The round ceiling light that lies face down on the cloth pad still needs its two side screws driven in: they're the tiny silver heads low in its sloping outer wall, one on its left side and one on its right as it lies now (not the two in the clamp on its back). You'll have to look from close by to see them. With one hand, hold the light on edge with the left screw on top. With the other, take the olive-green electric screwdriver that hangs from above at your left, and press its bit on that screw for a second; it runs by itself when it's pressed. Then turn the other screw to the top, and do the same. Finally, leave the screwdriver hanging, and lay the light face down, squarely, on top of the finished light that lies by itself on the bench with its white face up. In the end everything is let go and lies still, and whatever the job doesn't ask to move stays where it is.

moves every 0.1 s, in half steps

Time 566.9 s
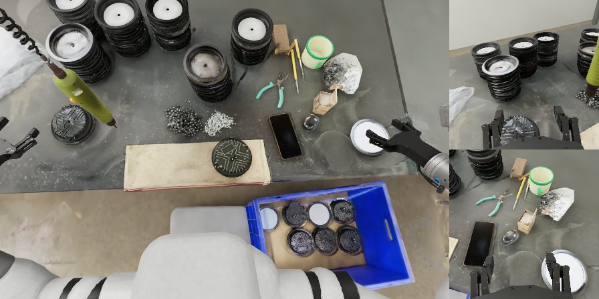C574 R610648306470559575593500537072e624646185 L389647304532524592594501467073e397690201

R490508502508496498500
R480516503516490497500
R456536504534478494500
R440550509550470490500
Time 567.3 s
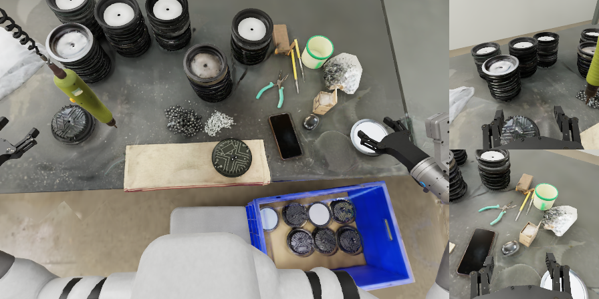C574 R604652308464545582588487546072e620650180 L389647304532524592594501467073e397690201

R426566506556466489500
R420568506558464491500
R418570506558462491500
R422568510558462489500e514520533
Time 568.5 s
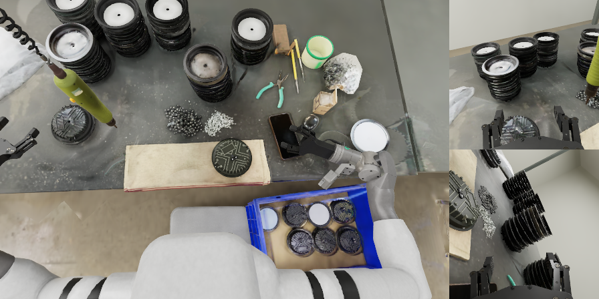C574 R556685311405505532507407537072e622668212 L389647304532524592594501467073e397690201

R420508512534458454494
R451496512521478473494
R482486505508492494500
Re504492504
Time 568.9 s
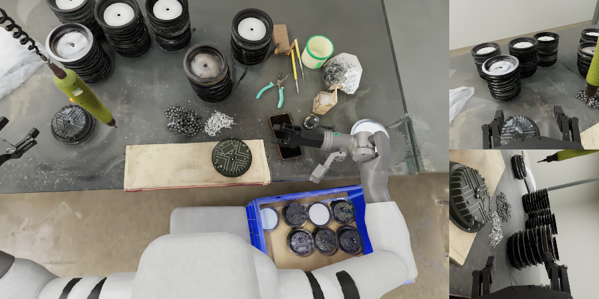C574 R548685312403517520488404525067e619671222 L389647304532524592594501467073e397690201

hold
hold
hold
R492504500504494496500
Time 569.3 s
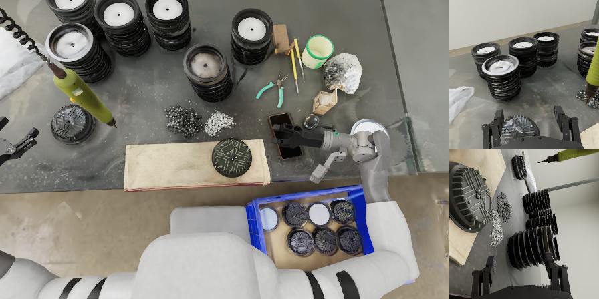C574 R548686312404518519487404525067e620669223 L389647304532524592594501467073e397690201

R484506501508488492500
R482504501511484489500
R482504499511482489500e539376556
R480512497513478481500e521398561
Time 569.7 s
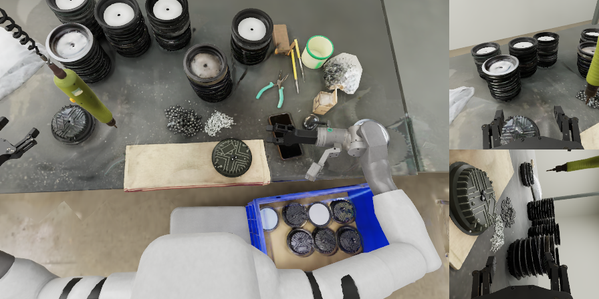C574 R543687312404524512479404517067e624658230 L389647304532524592594501467073e397690201

R474514499517476473500e505430560
R466506506519476471500
R462500508519476475500
R460504502517476475495
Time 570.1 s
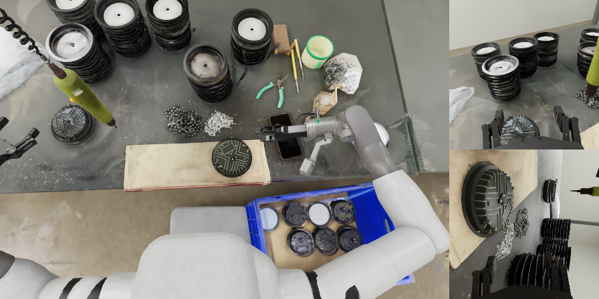C574 R538690312408539501461408503067e623649240 L389647304532524592594501467073e397690201

R462504502517476475495
R458504502517476475500
R458504500517476475500
R444512501524466465500
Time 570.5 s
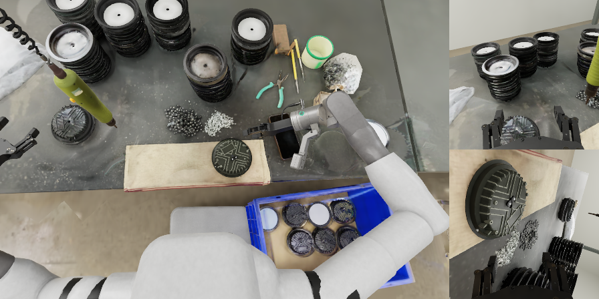C574 R529693313420559491443420482063e618642252 L389647304532524592594501467073e397690201

R430516501530456452500
R420512502532452450500
R424514504533452448500
R428516504532456450494
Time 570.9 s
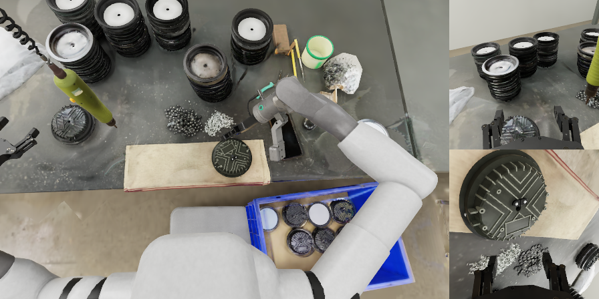C574 R516696314446583485432447450063e605631268 L389647304532524592594501467073e397690201

R432514503530458454494
R452510504520470467500
R470506503513480477500e433446521
R492504504507492490500
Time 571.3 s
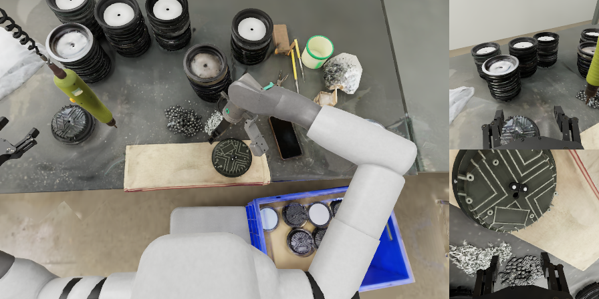C574 R505699314472595490436473428057e586619278 L389647304532524592594501467073e397690201

hold
R504502502
hold
hold
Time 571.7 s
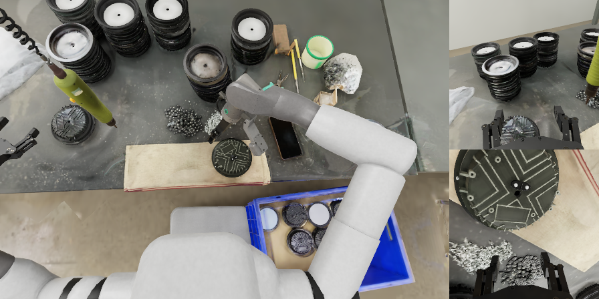C574 R505699314472596491436474428057e586617278 L389647304532524592594501467073e397690201

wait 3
R500520500
R500542502
R511552489
R519550481498498500500e510502496 Le491486474
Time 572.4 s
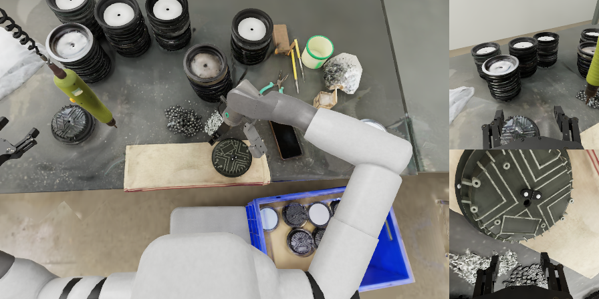C574 R506706314472596491436474428057e587620278 L389646304532523592594501467073e397690201

R535530470498504500500e523478483 Le488482467
R548510468500510498500 L496506498
R552500467500512498500
R548500466500512500500
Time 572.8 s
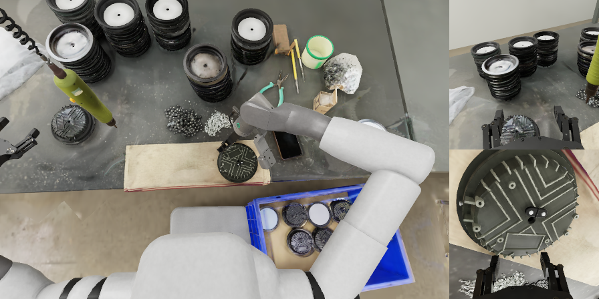C574 R515709308471596493431474432057e594617273 L389647304532524592594501467073e396688197

R548500468500514500500 Le490480468
R550500465498514498500e542476462 Le488476463
R548500466500512498500e540476460 L496506500
R548500468500512500500
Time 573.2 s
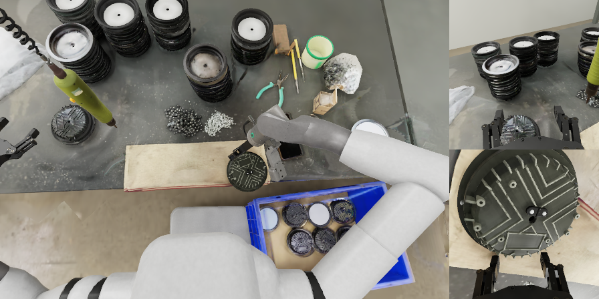C574 R523709302471596495425474438057e602614266 L389647304531524592595501467073e395686194

R545500470500512500500
R539500472500512500500
R531500476500510500500 Le493482476
R529500479500508500500 Le493482474
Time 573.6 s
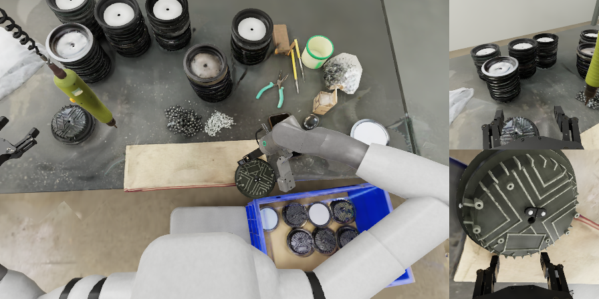C574 R532709297471596498420474445057e611614257 L389646304532524592594501467073e394684192

R516464491502514510500 L498504500
R504428502503522522500
R510430494510536538500 L516500501502506498500
R521448475514546547500 L530504501502510498500
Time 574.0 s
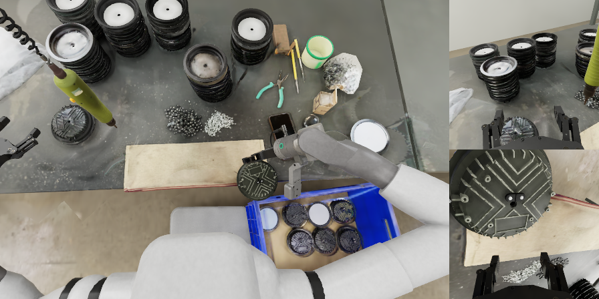C574 R534698295453588510417460460057e622620239 L390647304534523591594501465073e394683191

R532468458511552554500 L546510502502514498500e501492480
R534476462511552556500 L558512503504518498500e501492480
R553486477511554556500 L560516503502520498500
R572492490511554556500 L562514501502520496500
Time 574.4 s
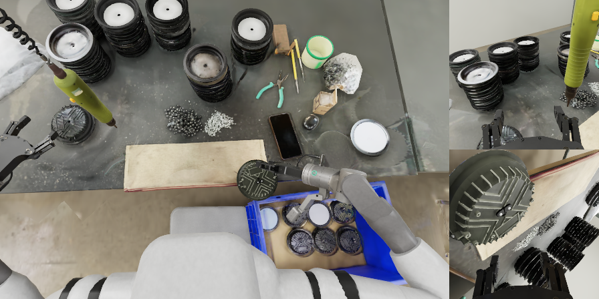C574 R544693290433563539428432484057e627643198 L401649304545521587589501454073e394683189

R583506468511554556500e426512299 L562514501504520496500
R581514442511554558500e449346364 L562512503504520496500
R559536395507556554500e478256457 L562510503504520496500
R539548358507560560500e502272540 L562510501504520496500
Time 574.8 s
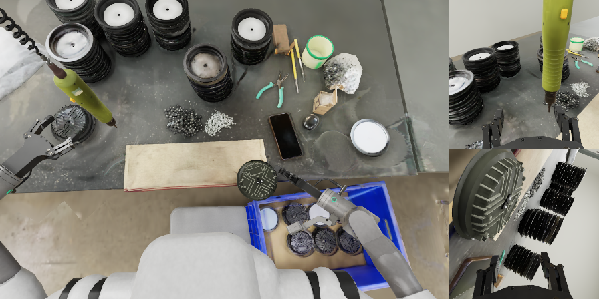C574 R554693285431534565453412496057e620634177 L413651305557518580581500442073e395684190

R492556338509566566500e539370604 L562510501504520496500
R454566330509570570500e585522766 L560510501504520496500
R451580362507568566500e570660821 L552508501504518496500
R464610384503564554500e534732701 L542506502502514496500
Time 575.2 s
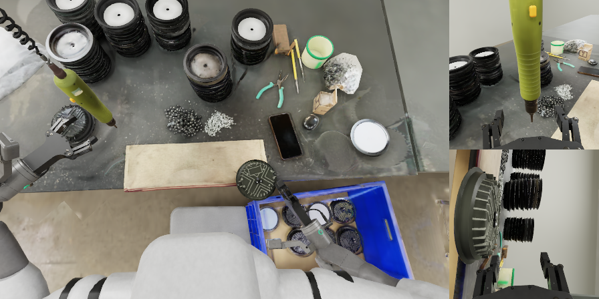C574 R552696275447504584488401497057e628626199 L424653305567515572573500432073e395685191

R455610392496544532500e501720606 L524502501502508498500e492488494
R470584415499542526500e488694535 L508498500e492488490
R478568429497542522500e484668495
R491554440497538516500e483632471
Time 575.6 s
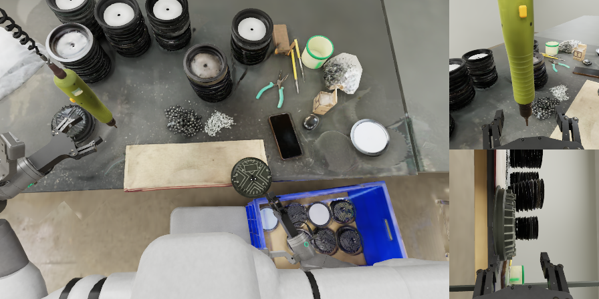C574 R547704267453499588497400497057e630642215 L426654305569514571571501430073e394684190

R502540454495530510500e486588463
R505526470494518504500e491542470
R501512488496504500500
hold
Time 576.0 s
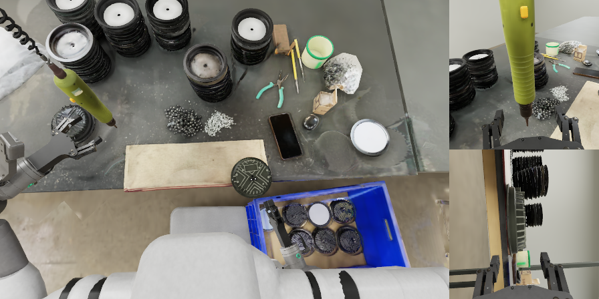C574 R547708263463500593500400500057e628652211 L426653305569514571571500430073e394683190

hold
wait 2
R493500512 L509504512500500500495
R483500525 L519508523500500500495
R474496537502502502495 L532510532500500500488
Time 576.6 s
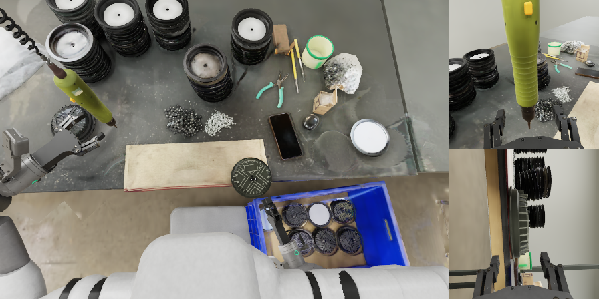C574 R545709266462501593500400501057e628653211 L428655309568514572572500431067e393683192

R468496544502502502495 L538508536500502500490
R470494540502502502495 L538506532500502500488
R476492535e493522486 L531506528500502500493
R485494521502500500465e495512484 L519504515500502500464
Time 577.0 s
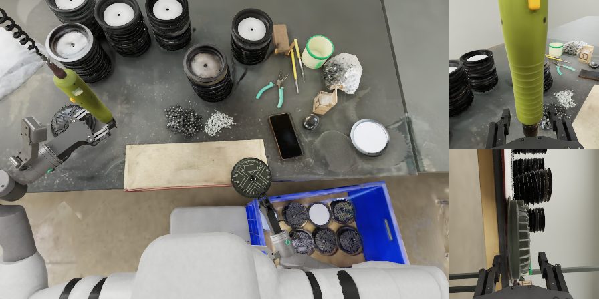C574 R540708273463500593500400499046e626657210 L434656315569514571572500431048e392683196

R496498506500502500466 L508500504500502500467
R500498498500502500477 L502498500500500500478
R500500498498500502484 L502500500500500500485
R500500500498500502484 L502500500500500500485
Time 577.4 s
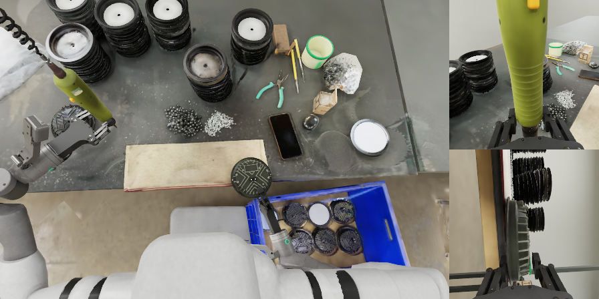C574 R540708273463499593500400499034e626658209 L434656315569514571572500431037e391683197

R500500500500500500484 L502500500500500500485
hold
hold
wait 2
R494474508493494510490
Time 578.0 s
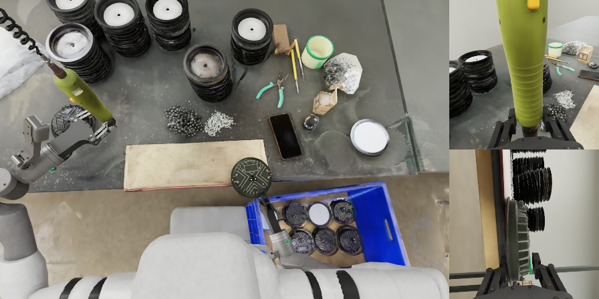C574 R540708273463500593500400500034e626658209 L434656315569514571572500430037e391683197

R491448516487486521490
R487430553480474537490
R486430583472466549490
R446430579475464553490
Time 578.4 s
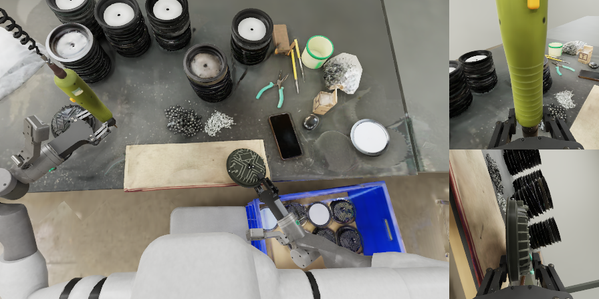C574 R535698283445505583528407524034e630642215 L434656315569514571572500431037e391683197

R403440561475464551490
R371454520475466551490
R361464493477468551490
R359480487472470549490e456642494
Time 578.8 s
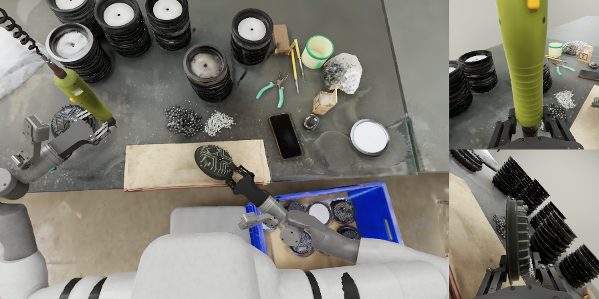C574 R509692286425498566548429552034e626656217 L434656315569514571572500431037e391683197

R362482497474470547490e436652495
R366488497478476543490 L501496480500504500490
R363494491482480535490 L500494460500508500490
R359498479483482529490 L500490426500514500490
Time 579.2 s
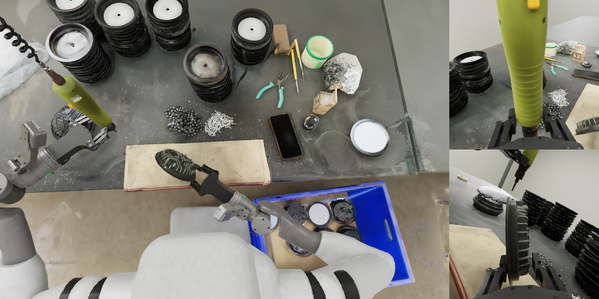C574 R481691284417486554554453570034e610684217 L435655309572514568569500427037e393683194

R358500473485484525490e382604500 L499488402500518500490
R366508471489488521490e381588492 L497486392500520500490
R379514474489490519490 L495484394500520500490
R405522477491492512490 L501490406500516500490
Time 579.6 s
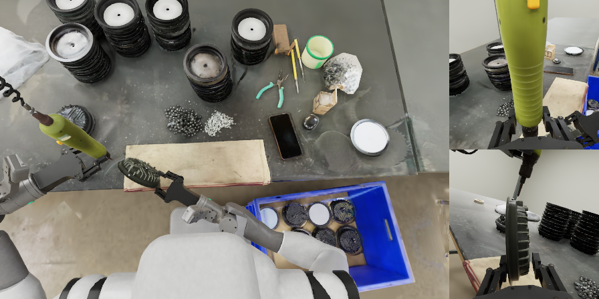C574 R456693278415479548552467578034e589700218 L435653288581514556557499418037e397682183

R427528482496496508490 L510498417502510500490e520472427
R463524490 L515506441e520466427
R486518495e484506491 L518516459
R500508500e496502490 L511510479
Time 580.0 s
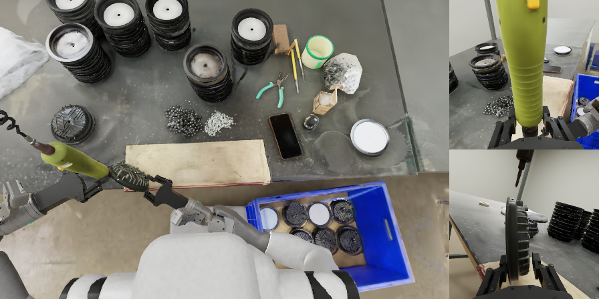C574 R449697276415477547552468579034e581703218 L438654278583514554555500416037e401679172

L506502492e501490488
Le496488494
hold
hold
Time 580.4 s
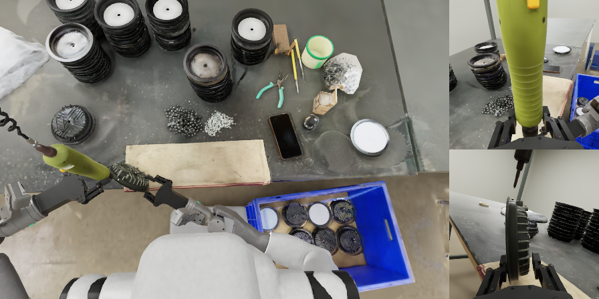C574 R449697276415477547552469579034e581703217 L438654277583514554555500416037e402678171

hold
hold
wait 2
L504508498
L506516498
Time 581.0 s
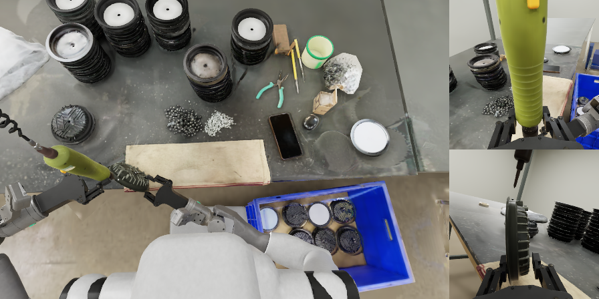C574 R449697276415477547553469579034e581703217 L439655276583514554555501416037e402677170

L504520500e495470476
L504518500e489460475
L500516500
L500506500
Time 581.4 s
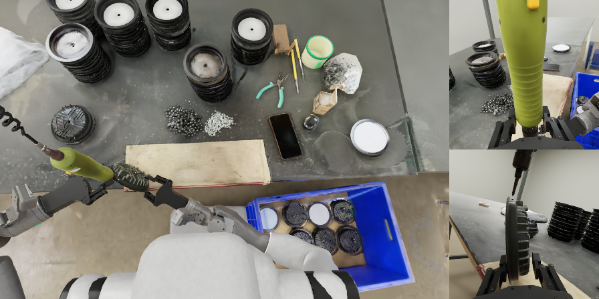C574 R449697276415477547553469579034e581703217 L439657276583514554554500416037e401673166

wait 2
L498502502
L498504502
L498506502e492480494
L498508502e492482492
L498510500
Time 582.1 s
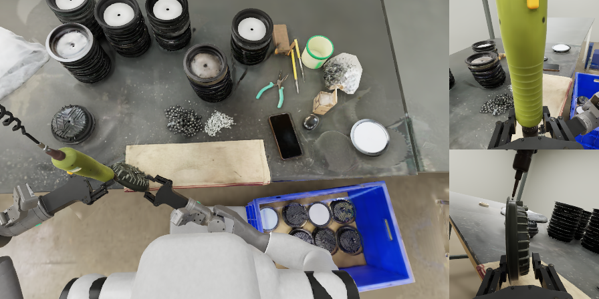C574 R449697276415477547553469579034e581703217 L440658276583513554554500416037e400671165

L496508502
L496508502
L496508500
L496508500
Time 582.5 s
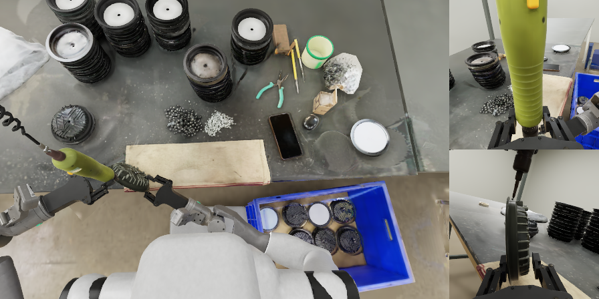C574 R449697276415477547552469579034e581703217 L440658276583513554554501416037e401671165

L496508500
L496508502
L496508502
L496508502
L496508502
L496508500
L496508500
L496508502
L496508502
L496510502
L496510502
L496508500
L496508500
R500496500 L496492502
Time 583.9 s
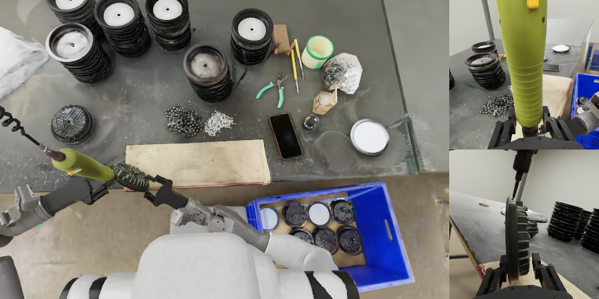C574 R449698276415477547552469579034e581703217 L440658276583512554554501416037e401671165

R500492500502498498490 L496474502
R500478502512498491490 L498454502
R500464504517500489490 L500444502e472472509
R502458506539500478490 L500462502e476468503
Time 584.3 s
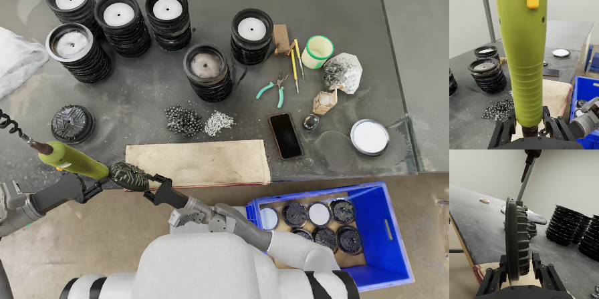C574 R449695276414479546550461577034e582702219 L439650277583513554554500416037e398669167

R504462504558498465490 L500486502
R504472508566498461490 L505496512
R502476510566498463490e522482545 L507500520
R502480510564498461490e518480543 L509502524
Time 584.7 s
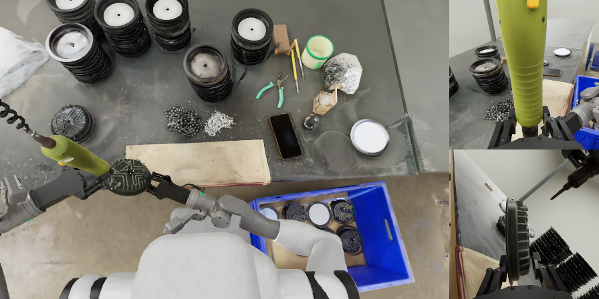C574 R449691278408488536529416547034e588698229 L440649279583514554555500416037e394665168

R503480512564498461490 L509502526e477480515
R503478512566498463490 L509502526e477478515
R500480510566498463490 L509508524
R498480508564498461490 L509506524
